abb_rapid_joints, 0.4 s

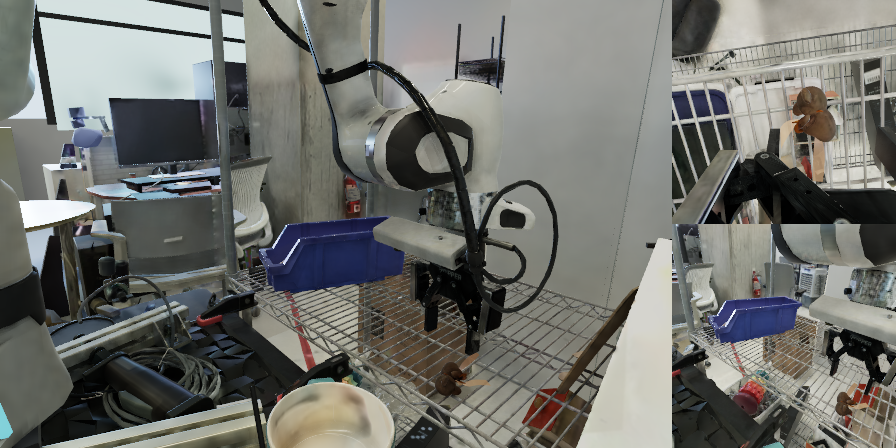R joints -24 29 5 -127 -8 156 -10, 515 -173 48, 0 -1 -100, 4 100 -1, 71. Camera 73 -496 352, 57 78 -25, 80 -59 0
MoveAbsJ [-24.2,28.8,5.0,-127.4,-8.0,156.1,-10.2], vmax, fine, tool0;
g_MoveTo 71.2;

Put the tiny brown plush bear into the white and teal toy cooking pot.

MoveAbsJ [-23.9,30.5,4.9,-125.3,-6.8,155.8,-12.0], vmax, fine, tool0;
g_MoveTo 71.4;
